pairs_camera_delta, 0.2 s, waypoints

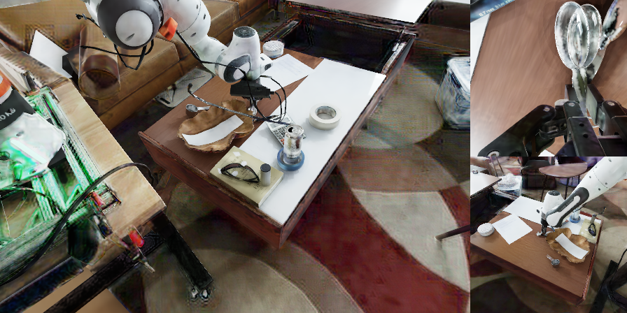R 82 -236 1080, 15 46 88, -96 -13 23, 16. Camera 725, -11 -62 -78

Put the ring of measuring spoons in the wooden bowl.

position x=+5 y=-7 z=-4 rotation rx=+0.2 ry=-0.1 rz=+0.0 grip=-15
